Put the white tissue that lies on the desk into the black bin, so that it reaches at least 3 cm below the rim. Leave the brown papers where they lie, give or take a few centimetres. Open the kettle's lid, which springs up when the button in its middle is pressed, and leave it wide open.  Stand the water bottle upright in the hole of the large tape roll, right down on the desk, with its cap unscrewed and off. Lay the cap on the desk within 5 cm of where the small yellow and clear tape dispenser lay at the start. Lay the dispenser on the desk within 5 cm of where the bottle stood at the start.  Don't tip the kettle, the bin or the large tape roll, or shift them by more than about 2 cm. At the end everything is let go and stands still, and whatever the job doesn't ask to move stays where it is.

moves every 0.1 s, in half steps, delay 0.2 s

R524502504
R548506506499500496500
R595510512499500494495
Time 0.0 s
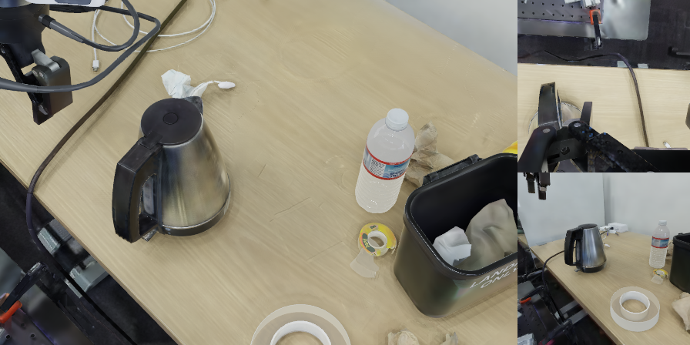C555 R433626364474596506427476564088e380557263

R637514517497500491495
R669514522496500489493
R686516527494500489500
R696518531493500491494
R698518531491498490500
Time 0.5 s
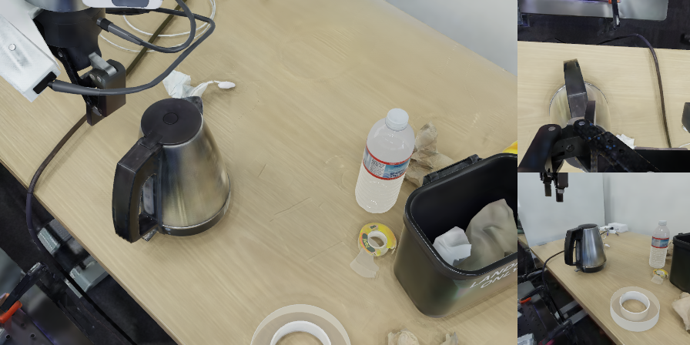C555 R450629366480598507427480565081e386552271

R702518530491498490493
R702518530492498488500
R702518530492498488494
R702518530492498488500
R704518530492498488494
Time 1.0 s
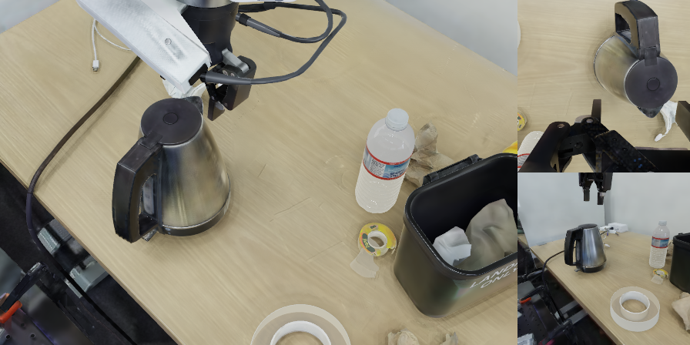C555 R484633370486599505427486567072e403545290

R704518530492498487500
R706520528494498487494
R704520528494498487500
R688518527494498489495
R672516527495498491500
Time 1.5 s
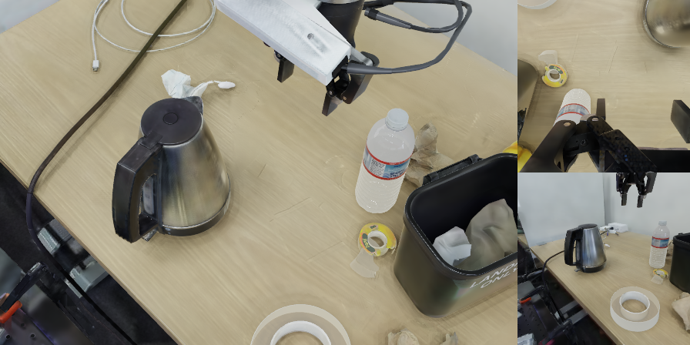C555 R517637374494600503427494568064e422547308

R637510527497498493500
R608504524499498496500
R568498517
R540492513
R521488508
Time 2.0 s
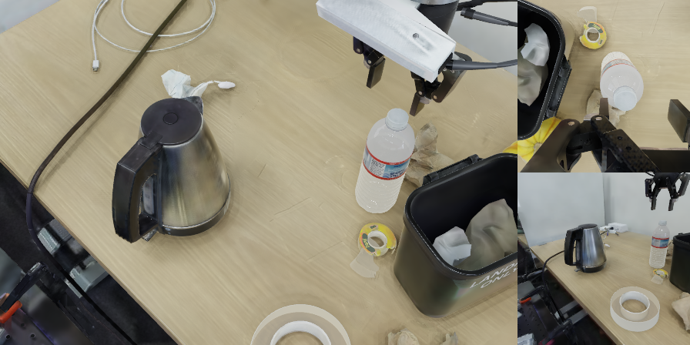C555 R542642377500600500427500569060e437554321

R512488504
R508488501
R506490499
R506492499
R506496499
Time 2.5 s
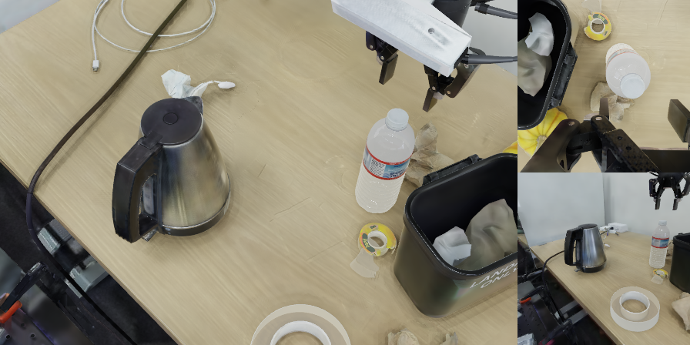C555 R545641379501600500427500568060e440556323

hold
hold
hold
hold
hold
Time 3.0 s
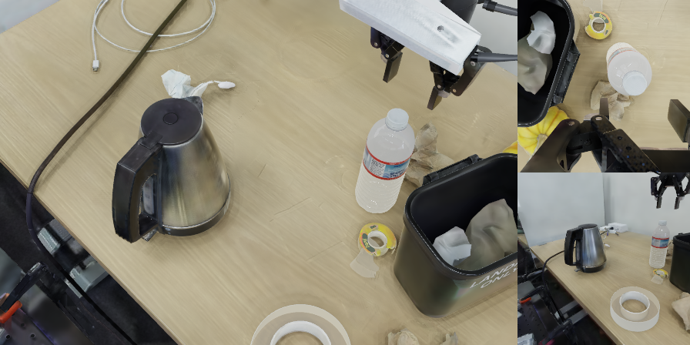C555 R546640379500600500426500568060e441556324

hold
R492516499
R486532498
R484552497500500498495
R484566497500500498495
R488566500
R489560504
R491540507
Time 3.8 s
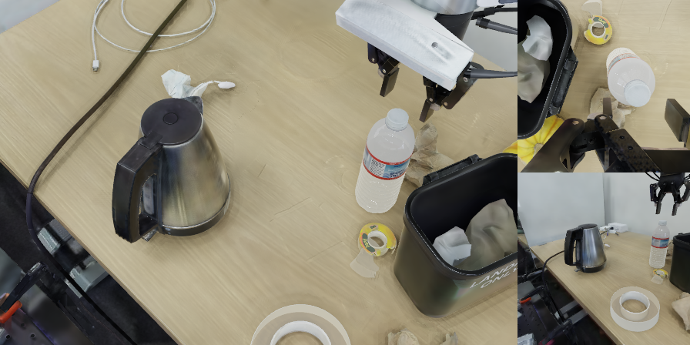C555 R545646377498600499427499568055e441557324

R492524509
R492512509
R492506509
R492506509
R492506509
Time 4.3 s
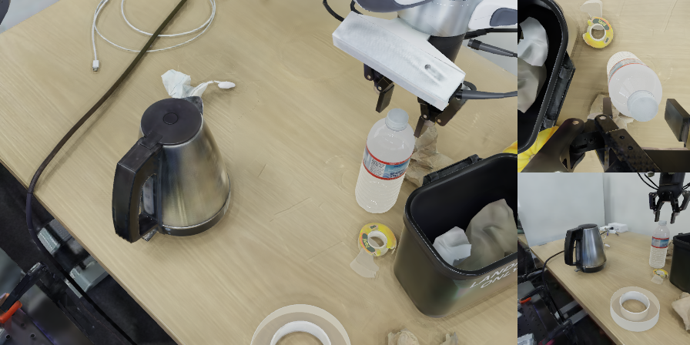C555 R545652377498600499427499568055e442557325

R491504507
R489502502
R490496498
R492494497
R496494497
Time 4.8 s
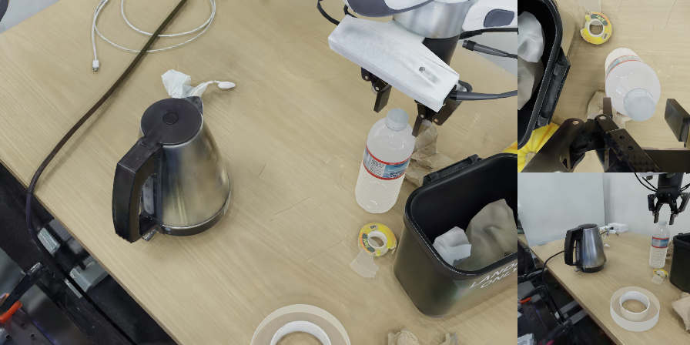C555 R545653378500600500426500567055e442557325

hold
hold
hold
R502504500
hold
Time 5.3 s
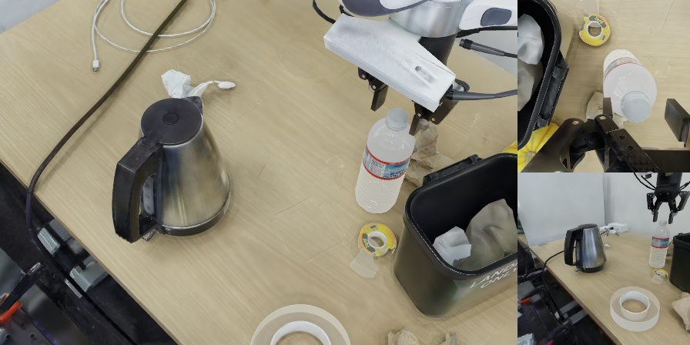C555 R544652378500600501426500568055e441556324

R504502501
R504502501
R504502501
R504502501
R504502501
R504502501
R504502501
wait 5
R502498500
R502498500500500500460
R502498500500500500460
R502498500500500500460
R502500498500500500460
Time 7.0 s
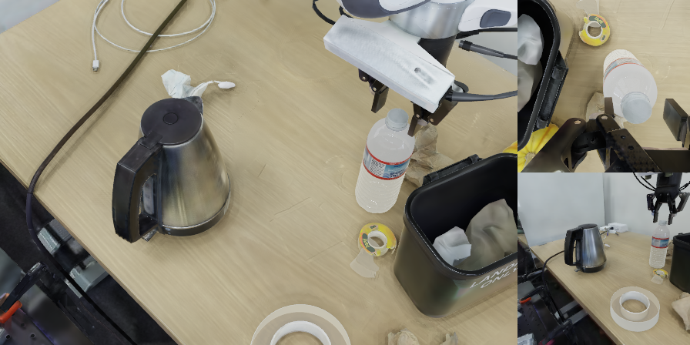C555 R544653378500600500426500568048e441556324

R500500498500500500466
R500500498500500500473
R500500498500500500473
R500500498500500500473
hold
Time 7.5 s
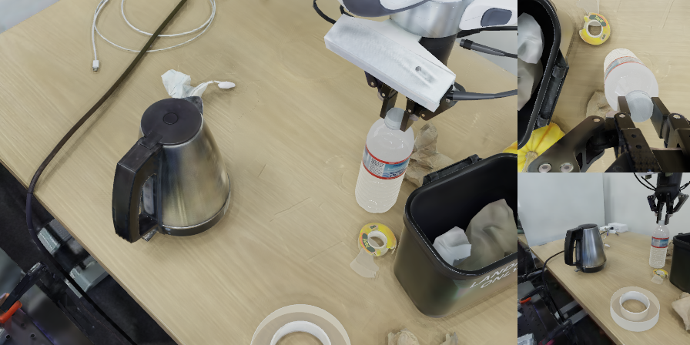C555 R544653378500600501426500568027e441556324

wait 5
R500484500
R500468500
R497448495
R491428490
R471420467
R453418443
R424424406
R399432378
R378442354
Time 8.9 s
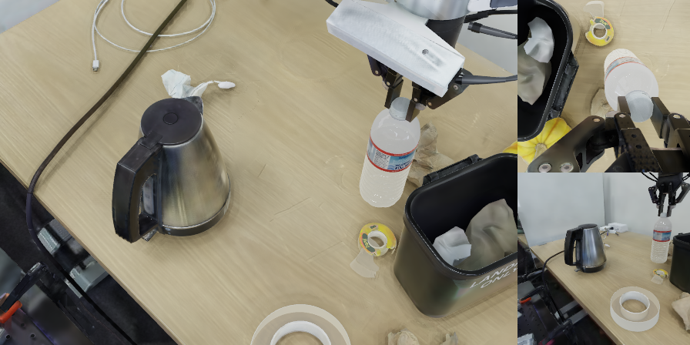C555 R544644375501600500426501568027e437554320

R366448342
R365462334
R368472330506496503490
R380488332506494501490
R389496338506492501490
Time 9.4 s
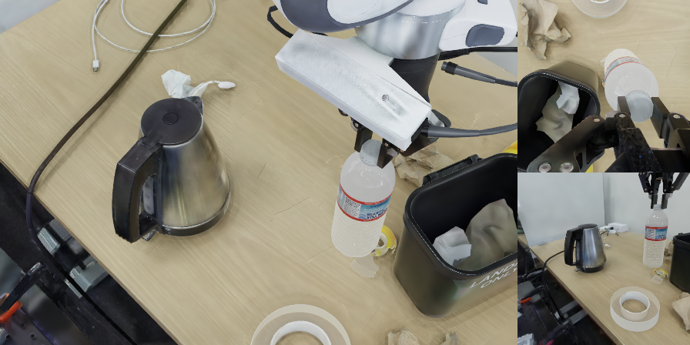C555 R529636349501600498429502570027e421546304

R407510363506492501490
R423518388506492501490
R443528426506492499490
R463534455506490499490
R477526482507490497490
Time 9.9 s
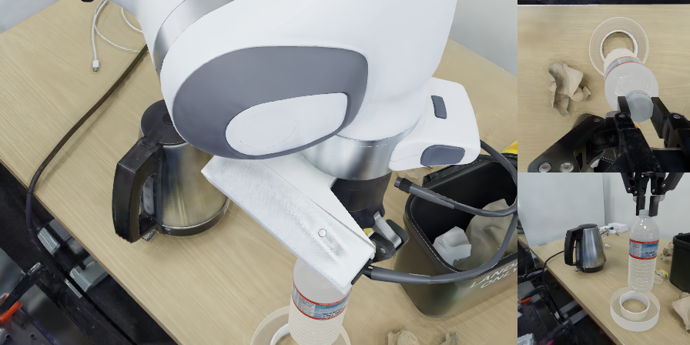C555 R516637320499600497429501571027e404545289

R485516495507492497490
R489504502505492497490
R491496503505492497490
R492494501505492497490
R491494503505492497490
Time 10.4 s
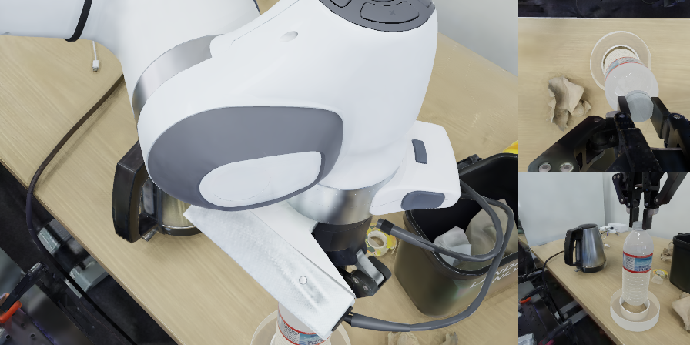C555 R513641316499600498429501570027e401545286

R491496503505494497490
R492496501505496497490
R494498501
hold
hold
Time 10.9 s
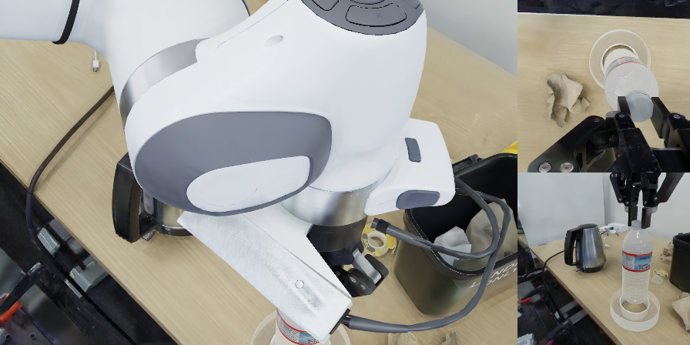C555 R512640316500600500427501568027e400545285

R503502505
R504502503
R504502503
R504502501
R504502499
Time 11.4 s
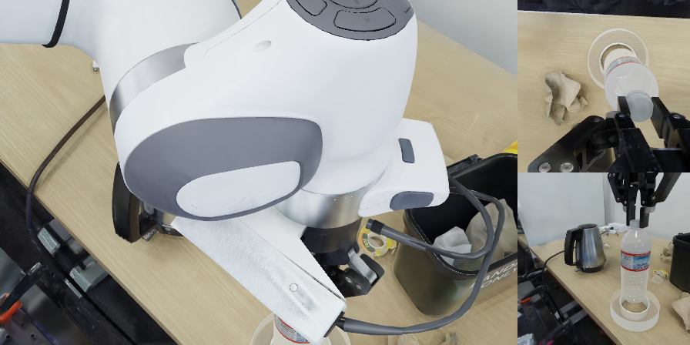C555 R511640316501600501426500567027e399546284

R504502499
R504502499
hold
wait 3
R502496500
R502496500
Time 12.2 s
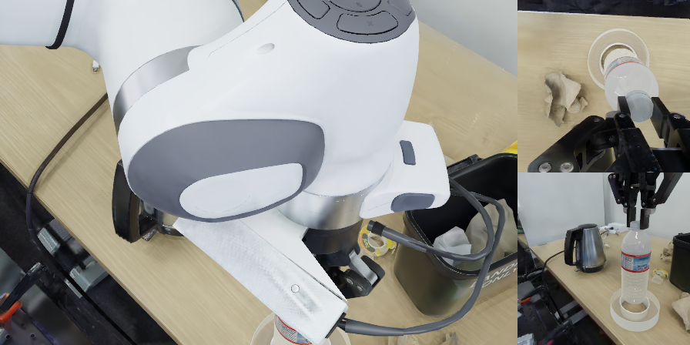C555 R512641316501600500426500567027e399546284

R502496500
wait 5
R498514500
R498530500
R498544500
R498554500
R496558501
R496554501
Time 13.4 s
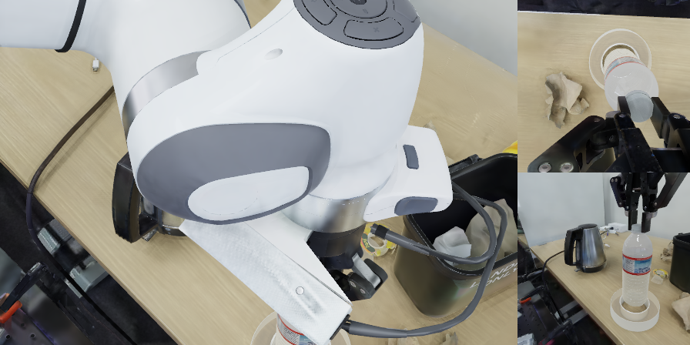C555 R512643316500600500426501568027e401545285

R493546503
R493540503
R493526503
R491518503
R491510503
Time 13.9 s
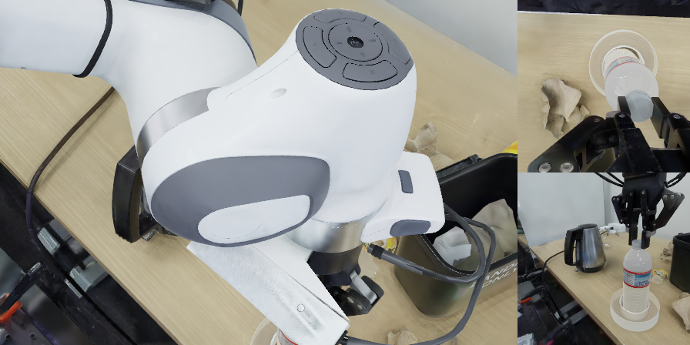C555 R513651316500600499427501568027e404545287

R491508503
R491508503
R491508503
R491506503
R491504503
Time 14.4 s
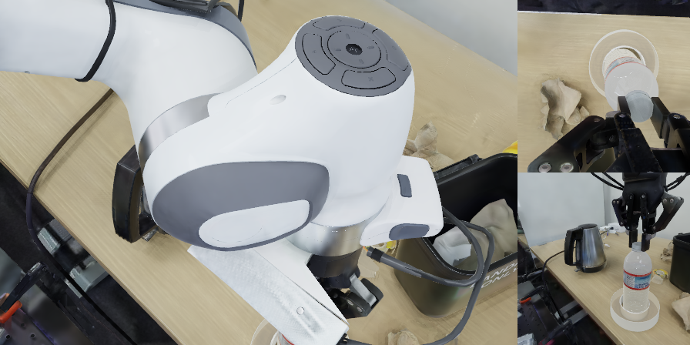C555 R513652316500600499427501568027e405545288

R491502503
R491502503
R493502503
R496502501
hold
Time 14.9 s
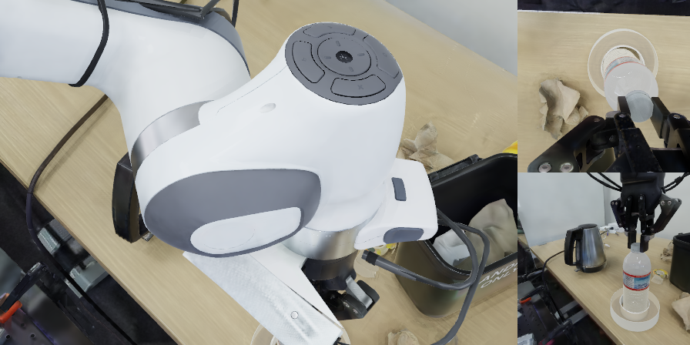C555 R512653316501600500427501568027e404545287

hold
hold
hold
R500502502500500502529
R500502502500500502529
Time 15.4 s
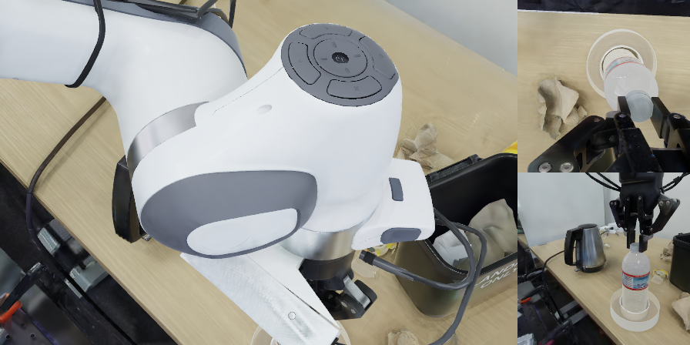C555 R512653316501600500426501568027e403545286

R500502500500500502529
R500502500500500502521
R500502498500500502512
hold
hold
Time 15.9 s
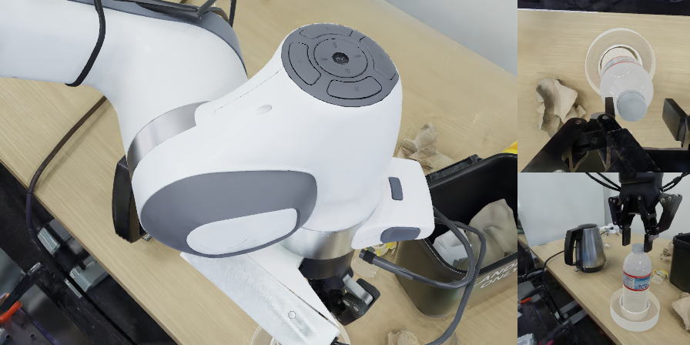C555 R512653316501600501426500568053e403545286

hold
hold
hold
hold
hold
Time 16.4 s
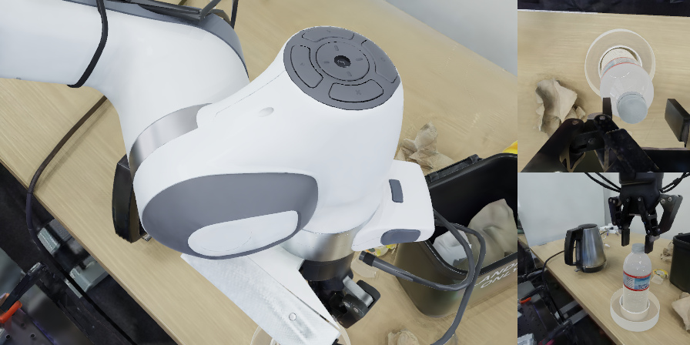C555 R512653316500600501426500568055e403545287

hold
R502476498
R502456498
R507440507498508498500
R507430517497516495500
R514448539491538492500
R521470556488558490500
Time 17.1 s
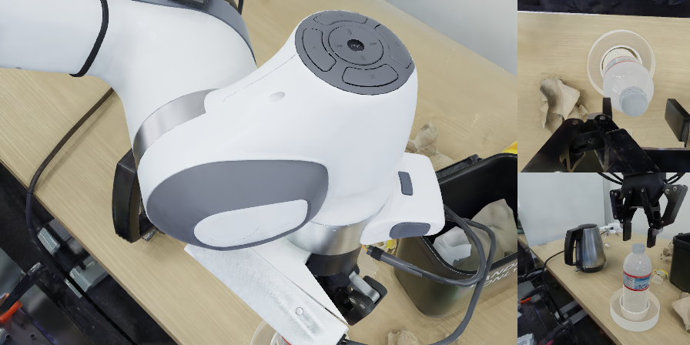C555 R513649316500600500427500568055e403545287

R531498572482578485500
R542518578479592482500
R556536580480602476505
R564546580480606472505
R567558574485606471507
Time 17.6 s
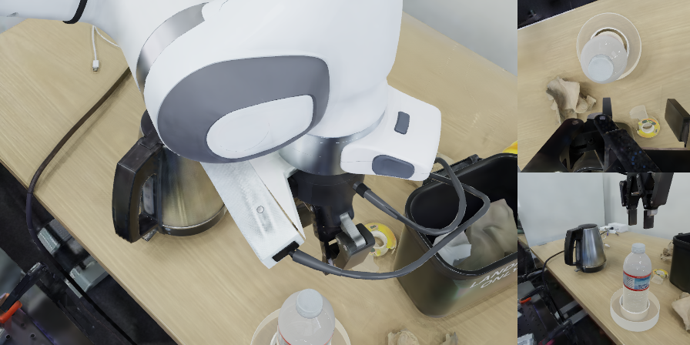C555 R515644329504600494460508591055e405545291

R567562572487606469500
R565568570491606466500
R565572570496606465500
R563576571498606463500
R563576573500606462500
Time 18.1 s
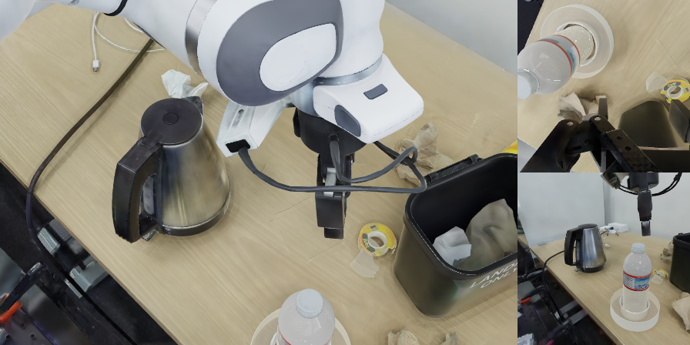C555 R524655344511597480526517595062e418545304

R562578577501604460500
R560578581501600458500
R557576574503590460505
R556574566504580462505
R552566539503556472500
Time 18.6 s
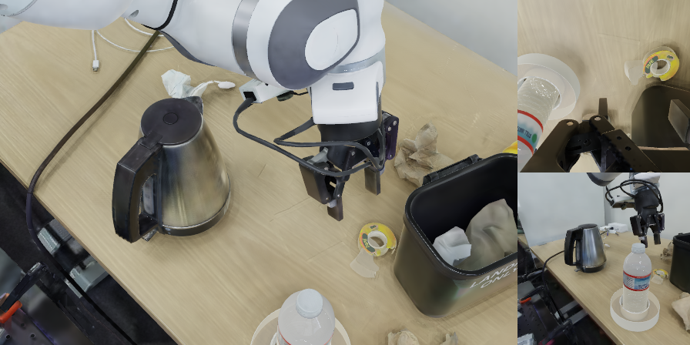C555 R532669357515594471581505558062e433551316

R550558516502536478500
R540538503500520486500
R530520501502510488500
R519504505502506490500
R513498506502502490500
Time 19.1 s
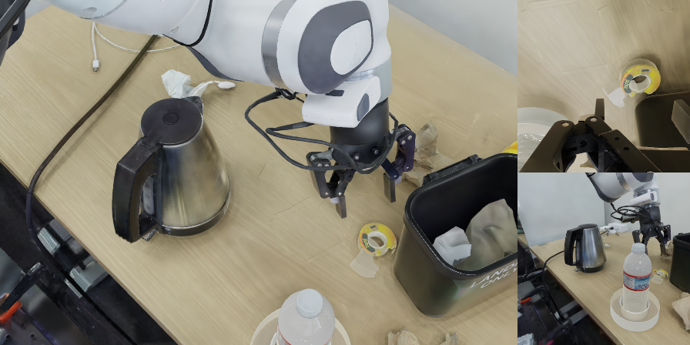C555 R538680361516593466595495531067e442557325

R511498508501502492500
R509498506501502492500
R505500505
R503502505
hold
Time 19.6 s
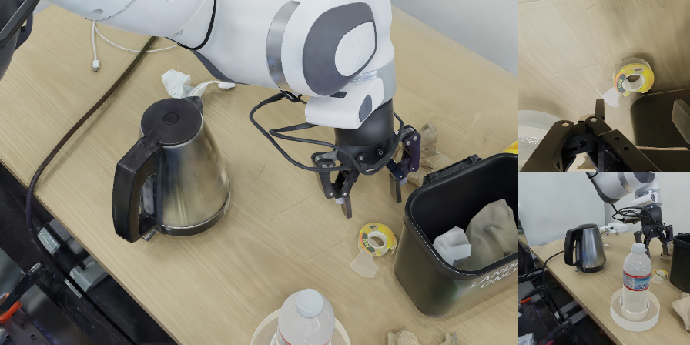C555 R540680362518592466595492530067e443558326

hold
R498502498
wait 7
R503522494499496508500
R510546491495492515500
R515572484495492517500
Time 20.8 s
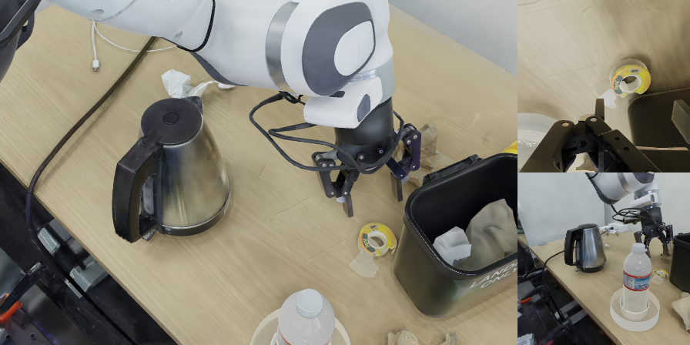C555 R540681362519592466595491529067e444559326

R522592479495492519500
R525586484500494514500
R524576488500496510500
R521546497503498509500
R515522505503498507500
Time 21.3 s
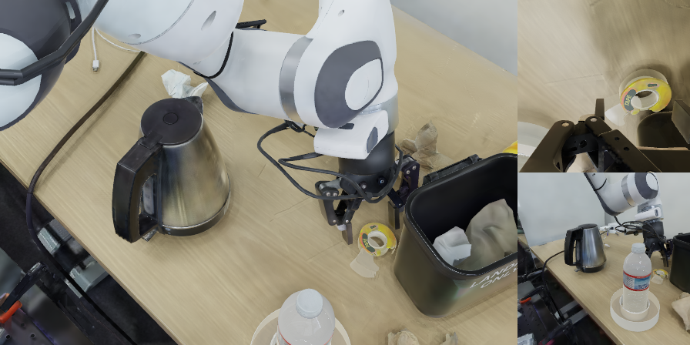C555 R541693357514592463595498532067e449563329

R514504511503498505500
R510498512
R509498510503498505460
R507498509503498505460
R507500507501498504460
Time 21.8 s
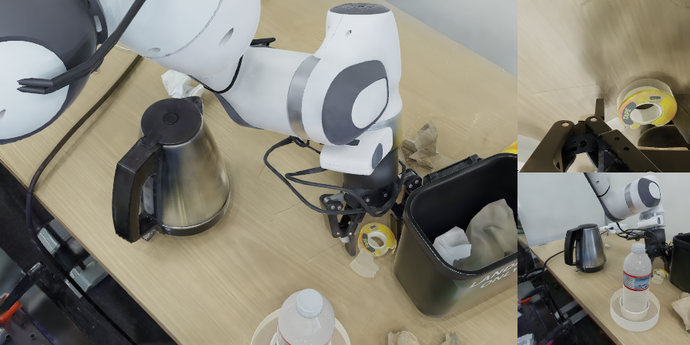C555 R543698357514592463595499533066e452566330

R506502503499498504460
R502502500500500502460
R498504498500500502460
R496504497498500502460
R494504497498500502460
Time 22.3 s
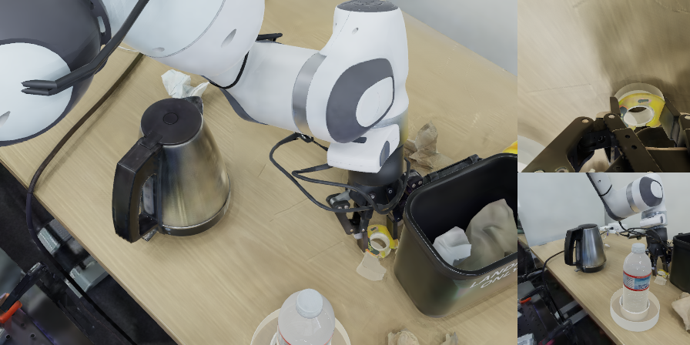C555 R544697358513593465594500534042e452566330

R494504497
R494504499
R494504499
R494504499
R494504499
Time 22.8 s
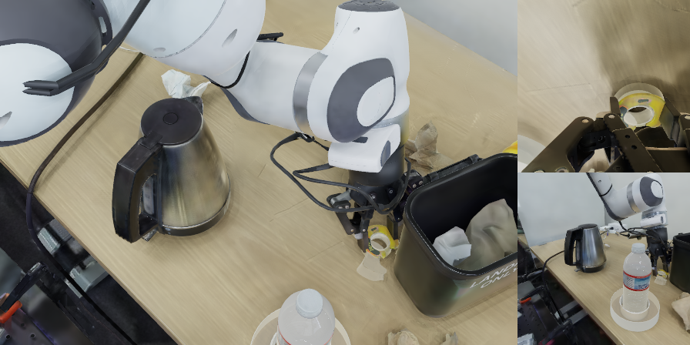C555 R544697358513593465594500534042e453567330

R494504499
R496504499
R496504499
R496504499
R496504499
R496504499
R496504499
R493484507
R490466512
R486444534504484503490
R485422554508468503490
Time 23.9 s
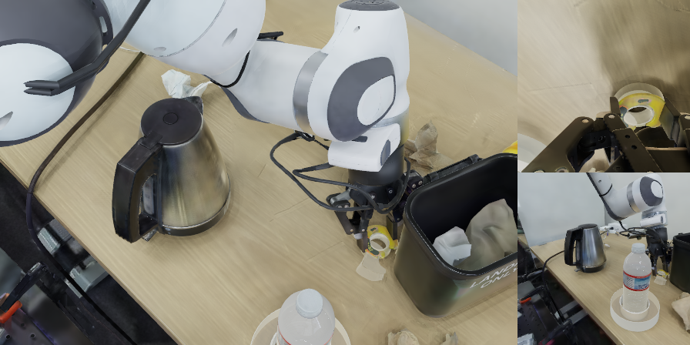C555 R543697358512593464594501534042e452566330

R482420570512446504490
R477426575513430504490
R473440575516418503490
R472452570518414499490
R474462559517418495490
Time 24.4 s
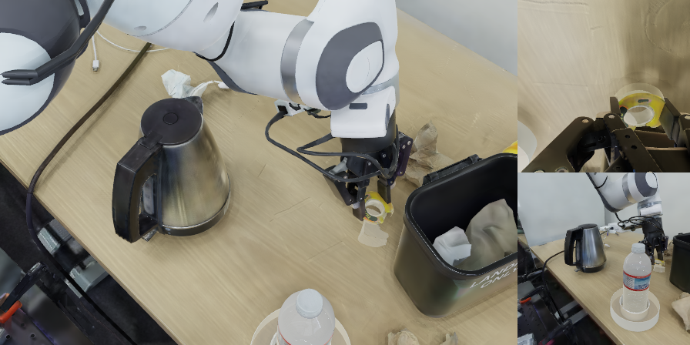C555 R542690368515594469584504554042e449564329

R477466551515424492490
R488484537512440490490
R495500528508452489490
R504514513506470491490
R509522508505482493490
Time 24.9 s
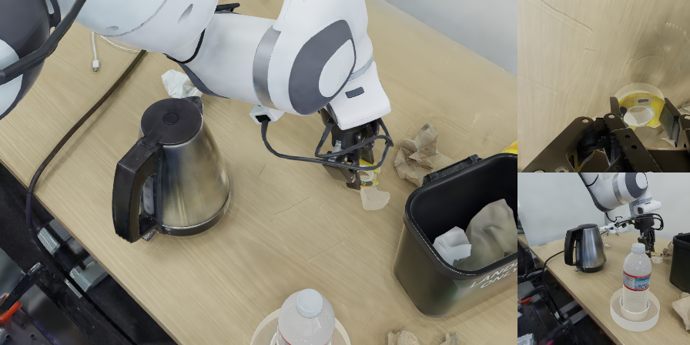C555 R538687381525596488549498587042e446560326

R513526504505490493490
R518526503505492493490
R520522503503494492490
R522516504503496492490
R521502506503498492490
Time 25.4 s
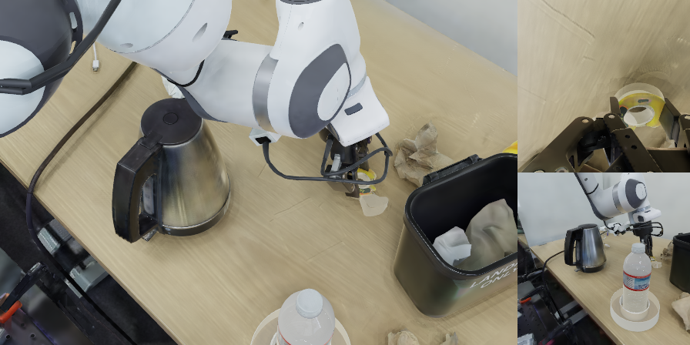C555 R538695382527596492538497592042e449562327

R519494505503498492490
R517492507503498492524
R515492507503498492524
R515492507503498492524
R515490507503498492518
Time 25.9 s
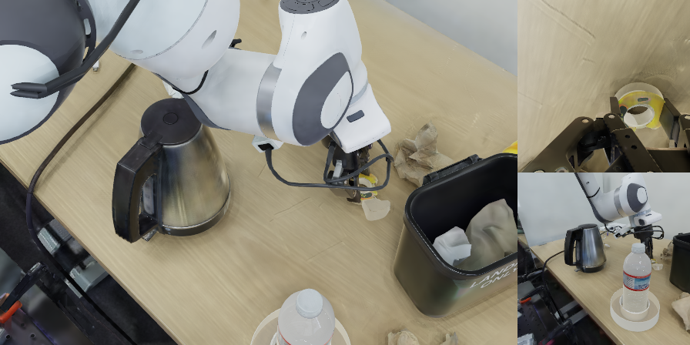C555 R539697382527596492538497593042e450564328

R513488504503500492510
R507490505503500494500
R501492504
R497494504
R496496501
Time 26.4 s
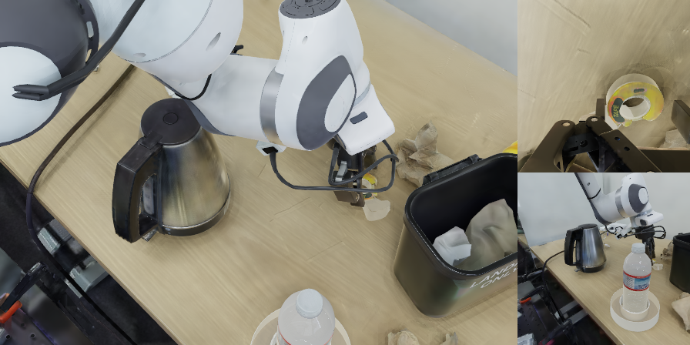C555 R541697382529595494536495593066e451564328

R496496499
R496496497
R499496496
R499496496
R496496497
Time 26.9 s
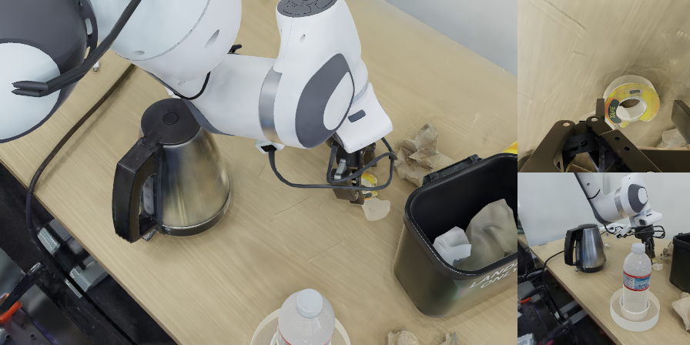C555 R541696383530595494537494593066e450564328

R496498497
R496500497
R494500497
R494500497
R494500497
R496500497
hold
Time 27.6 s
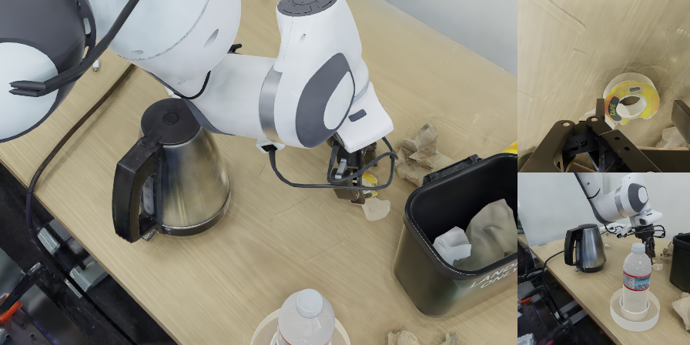C555 R541696383530595494537494593066e450564328

hold
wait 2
R494480501
R488462502
R479444505
R470434507497496504500
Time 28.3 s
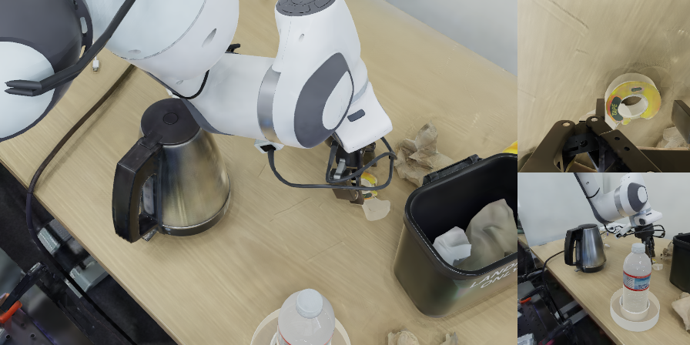C555 R541696382530595494537494593066e450563328

R445428523490476509500
R425426538486454512500
R403430557481430517500
R392434565477414518500
R387438568474406520500
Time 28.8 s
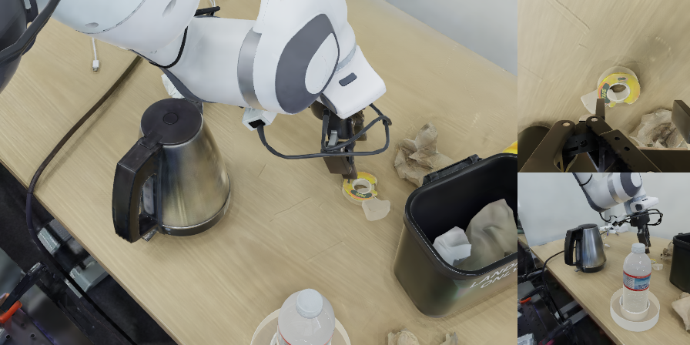C555 R535683387531595495523498597066e442557325

R387442568474402520500
R390448567476400520505
R390454565478398523505
R388464563480396523505
R388472563482396523500
